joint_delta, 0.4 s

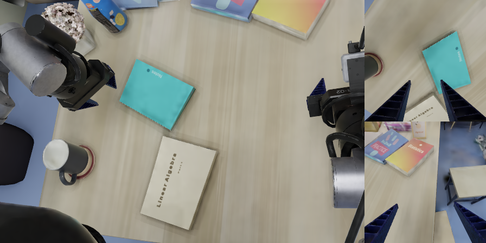R joints 1 -8 0 -120 -14 57 -96, 442 -221 137, 80 12 -59, 15 -99 0, 103. L joints -44 56 -34 -96 54 92 8, 417 304 149, 16 15 -97, 69 -73 0, 56. Camera 150 -202 866, 25 38 -89, 11 -93 -36

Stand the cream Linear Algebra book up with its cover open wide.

L498545476476524471505499
